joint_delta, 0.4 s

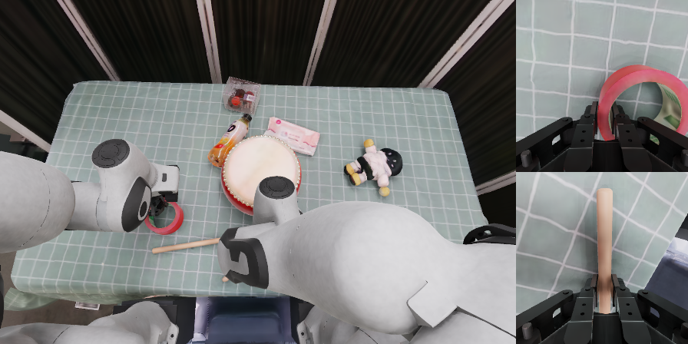R joints 37 -2 1 -170 29 151 35, 180 -79 28, -33 3 -94, -88 -37 30, 14. L joints -4 2 0 -165 -1 167 39, 346 225 40, 0 0 -100, -100 -5 0, 14. Camera 116 -46 848, 37 -1 -93, -1 -100 1

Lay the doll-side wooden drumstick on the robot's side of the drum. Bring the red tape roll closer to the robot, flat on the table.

R499492499500494494505522 L499495501499500496499540
